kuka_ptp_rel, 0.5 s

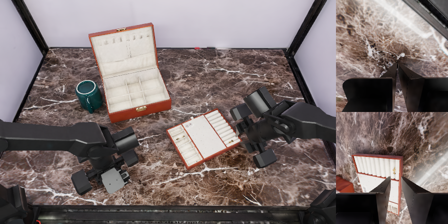R joints 37 78 45 -35 0 100, 236 -225 71, 29 23 -93, -84 -41 -37, 19. L joints -60 95 50 -46 0 85, 127 181 12, -1 1 -100, -56 83 2, 1. Camera -121 0 721, 58 1 -82, 2 -100 0

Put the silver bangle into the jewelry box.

L: PTP_REL {A1 0.08, A2 -1.42, A3 1.57, A4 -2.67, A5 0.09, A6 0.07}
L: GRIP(0.0)
